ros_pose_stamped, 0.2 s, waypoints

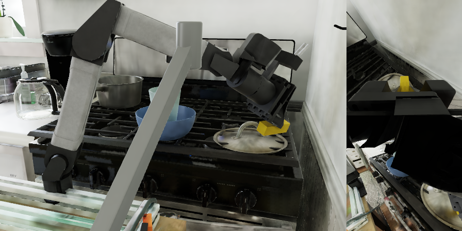R 239 -472 106, 65 -58 -50, -72 -67 -16, 25. Camera -511 -434 346, 91 28 -30, 29 -96 0
pose: {position: {x: 0.2394, y: -0.4720, z: 0.1063}, orientation: {x: 0.776, y: -0.382, z: 0.483, w: 0.134}}
gripper: {position: 0.0249}

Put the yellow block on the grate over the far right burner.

pose: {position: {x: 0.2676, y: -0.4724, z: 0.1344}, orientation: {x: 0.785, y: -0.380, z: 0.473, w: 0.123}}
gripper: {position: 0.0000}
